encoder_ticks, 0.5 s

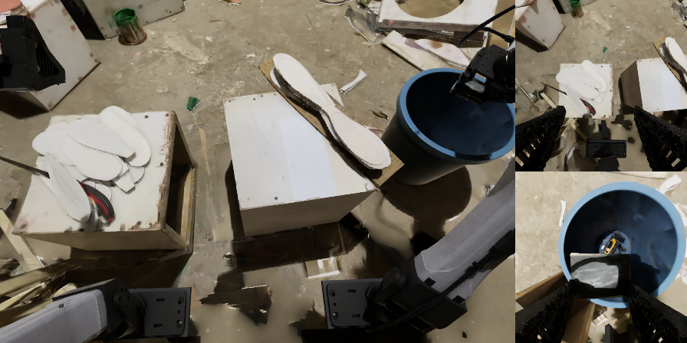R joints -35 132 116 -57 -4 3, 434 -518 73, 28 -11 -95, -60 -79 -8, 68. L joints 13 76 98 -84 7 10, 274 274 307, 47 -1 -88, 1 -100 2, 94. Camera 43 7 545, 39 -3 -92, -4 -100 2
1652,3552,3371,1401,2002,2084,68,2193,2918,3168,1094,2123,2159,94

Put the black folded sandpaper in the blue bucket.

1628,3627,3512,1330,2041,2153,63,2193,2918,3168,1094,2123,2159,94
